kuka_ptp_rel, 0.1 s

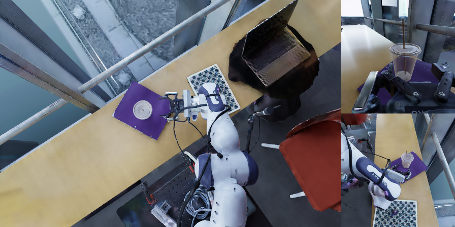R joints -37 70 2 -80 79 98 29, 647 -143 120, 50 85 -18, 86 -51 3, 87. Camera 425 -52 1430, 12 -10 -99, -54 -84 1

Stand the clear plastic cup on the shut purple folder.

PTP_REL {A1 -0.07, A2 0.17, A3 0.08, A4 0.17, A5 0.07, A6 -0.10, A7 -0.01}
GRIP(87.4)
